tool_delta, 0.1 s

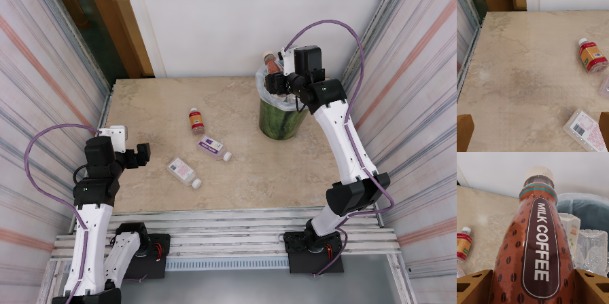R 164 595 603, -24 57 79, 96 -1 30, 57. L -321 705 413, -5 57 82, 100 0 5, 92. Camera 969, 0 87 49, 100 0 0

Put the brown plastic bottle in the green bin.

R487569527487494501459 L500500500500500500501
